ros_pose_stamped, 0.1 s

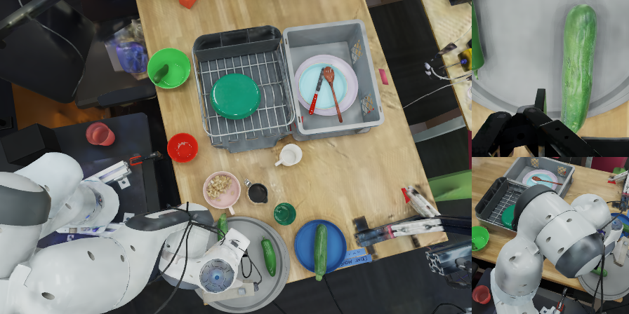R 383 -219 122, 0 0 -100, -100 5 0, 76. Camera 442 -86 1114, 3 15 -99, 98 -18 0
pose: {position: {x: 0.3829, y: -0.2189, z: 0.1216}, orientation: {x: -0.691, y: 0.723, z: 0.001, w: 0.002}}
gripper: {position: 0.0756}

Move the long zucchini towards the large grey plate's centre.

pose: {position: {x: 0.3817, y: -0.2118, z: 0.0983}, orientation: {x: -0.690, y: 0.724, z: 0.002, w: 0.001}}
gripper: {position: 0.0757}
